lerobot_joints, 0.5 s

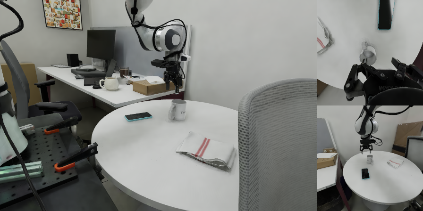R joints 5 49 8 -82 -12 133 29, 716 148 139, 3 -3 -100, 17 99 -2, 88. Camera 86 -518 388, 59 73 -34, 79 -61 5
{"j1.pos": 5.4, "j2.pos": 49.0, "j3.pos": 8.5, "j4.pos": -82.5, "j5.pos": -12.0, "j6.pos": 133.3, "j7.pos": 28.8, "grip.pos": 100}

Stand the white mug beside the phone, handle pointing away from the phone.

{"j1.pos": 4.3, "j2.pos": 53.7, "j3.pos": 9.7, "j4.pos": -75.1, "j5.pos": -10.6, "j6.pos": 128.8, "j7.pos": 26.1, "grip.pos": 100}
